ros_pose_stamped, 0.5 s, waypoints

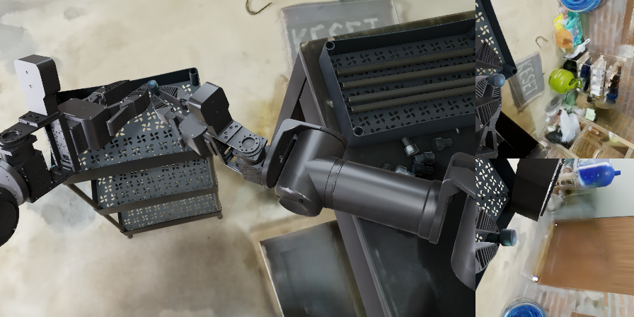R 556 89 732, 70 65 -29, 68 -73 0, 10. L 543 125 789, 67 -57 -47, -48 -82 32, 34. Camera 147 -4 1467, 35 -4 -94, -12 -99 0
right_pose: {position: {x: 0.5564, y: 0.0894, z: 0.7319}, orientation: {x: -0.748, y: -0.294, z: -0.554, w: 0.220}}
right_gripper: {position: 0.0101}
left_pose: {position: {x: 0.5429, y: 0.1253, z: 0.7886}, orientation: {x: 0.846, y: -0.144, z: 0.442, w: 0.263}}
left_gripper: {position: 0.0343}

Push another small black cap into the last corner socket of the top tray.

right_pose: {position: {x: 0.5564, y: 0.0894, z: 0.7320}, orientation: {x: -0.748, y: -0.293, z: -0.554, w: 0.220}}
right_gripper: {position: 0.0000}
left_pose: {position: {x: 0.5695, y: 0.1039, z: 0.7682}, orientation: {x: 0.849, y: -0.145, z: 0.438, w: 0.259}}
left_gripper: {position: 0.0299}
